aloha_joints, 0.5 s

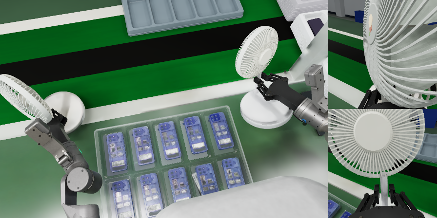R joints 28 79 -77 -96 71 -33 6, 461 -290 179, 84 51 -20, 51 -86 -3, 19. L joints 16 8 3 -106 -19 1 31, 473 357 163, 88 45 -14, 46 -87 16, 19. Camera 123 68 887, 38 -7 -92, -18 -98 0
[0.283, 0.134, 0.054, -1.854, -0.330, 0.026, 0.543, 0.26, 0.485, 1.371, -1.344, -1.669, 1.234, -0.580, 0.099, 0.26]

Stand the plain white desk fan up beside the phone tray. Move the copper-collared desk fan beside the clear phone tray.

[0.288, 0.103, 0.085, -1.819, -0.293, -0.061, 0.760, 0.00, 0.315, 1.241, -1.315, -1.323, 1.409, -0.971, 0.450, 0.00]
